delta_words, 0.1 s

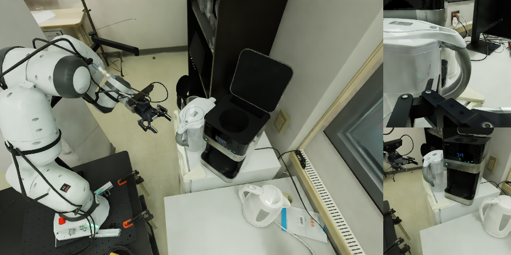R -127 730 563, 77 16 -62, -62 -1 -78, 88. Camera 943, 0 80 61, 100 0 0

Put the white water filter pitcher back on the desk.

R right 1 down 1 tipaway 0 close 4
